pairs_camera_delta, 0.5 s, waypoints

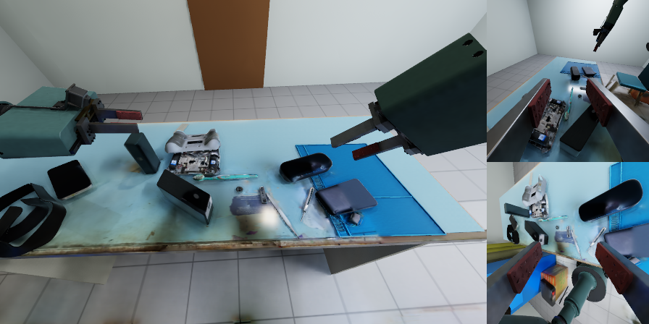R 182 -25 280, -54 33 77, 84 31 45, 56. L -209 -77 311, 94 -4 34, 27 69 -67, 37. Base. Camera 403, -2 -65 -76

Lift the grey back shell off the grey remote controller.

R: position x=+0 y=+0 z=+0 rotation rx=+0.1 ry=+0.0 rz=+0.0 grip=-1 | L: position x=+0 y=+0 z=+0 rotation rx=+0.1 ry=-0.1 rz=+0.0 grip=-2 | base forward=+21 left=-13 turn_left=+1.8
